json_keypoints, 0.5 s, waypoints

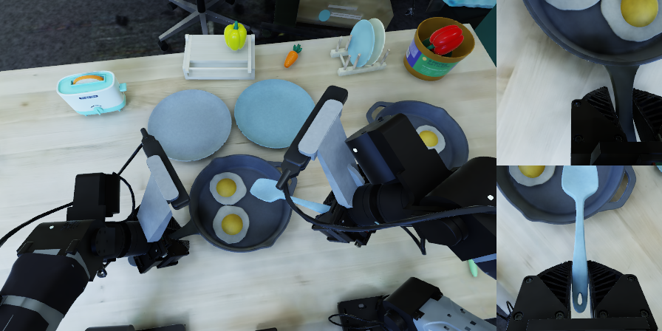R 185 -119 148, 25 30 -92, 79 -62 1, 17. L 196 141 37, 15 -50 -85, -91 -40 7, 21. Camera 58 25 655, 41 -5 -91, -13 -99 0
{"right": {"points": [154.3, -155.1, 258.7, 170.1, -107.6, 148.1, 199.0, -130.3, 148.6]}, "left": {"points": [177.9, 200.9, 139.5, 177.6, 132.9, 38.5, 215.3, 149.5, 35.7]}}

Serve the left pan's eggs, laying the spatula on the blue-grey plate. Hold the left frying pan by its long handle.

{"right": {"points": [154.3, -155.1, 258.7, 176.7, -112.8, 148.2, 192.5, -125.2, 148.5]}, "left": {"points": [188.6, 192.3, 145.7, 206.5, 124.3, 48.0, 224.9, 132.1, 48.0]}}
